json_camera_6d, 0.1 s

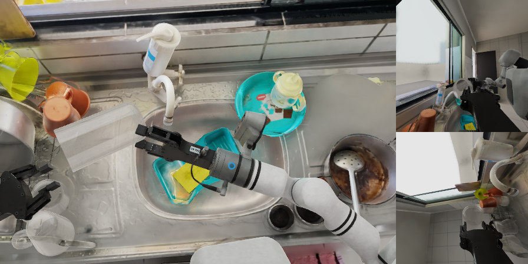R -102 11 654, -95 -31 -3, -17 43 89, 55. L -254 79 595, 87 -49 9, 49 82 -29, 29. Camera 928, 0 -34 -94
{"right": {"position": [-0.102, 0.011, 0.654], "rotation": [0.265, -0.848, 0.459, -0.171, 0.427, 0.888], "gripper": 0.055}, "left": {"position": [-0.254, 0.079, 0.595], "rotation": [-0.070, -0.299, -0.952, 0.495, 0.818, -0.293], "gripper": 0.029}}

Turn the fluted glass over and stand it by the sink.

{"right": {"position": [-0.102, 0.011, 0.654], "rotation": [0.264, -0.848, 0.460, -0.172, 0.428, 0.888], "gripper": 0.045}, "left": {"position": [-0.240, 0.072, 0.601], "rotation": [-0.076, -0.296, -0.952, 0.501, 0.814, -0.293], "gripper": 0.028}}
